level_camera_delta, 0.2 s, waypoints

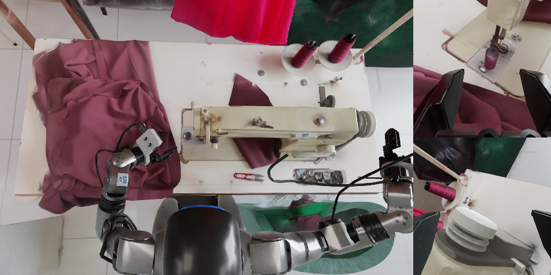R 521 622 114, 43 48 76, 48 60 -65, 82. L -63 768 141, 73 51 46, 57 -8 -82, 51. Camera 859, 6 98 20, 100 -7 0

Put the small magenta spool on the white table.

R490515510487506517500 L520515510498508503494
